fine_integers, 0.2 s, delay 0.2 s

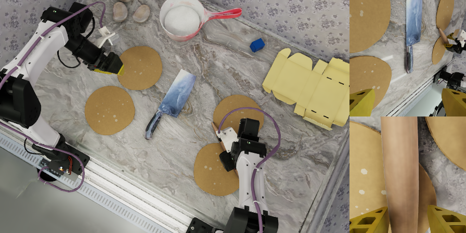R 268 -233 23, 0 -1 -100, 83 -56 1, 38. L 311 237 162, 2 -72 -70, 3 -70 72, 70. Camera 104 -94 1062, 18 10 -98, 48 -88 0
26833,-23297,2315,27681,14689,-59,3809,31076,23739,16180,23416,440,49,7011

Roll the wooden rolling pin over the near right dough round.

26790,-23255,2315,27711,14703,-68,1992,31051,23732,16176,23416,440,47,7035
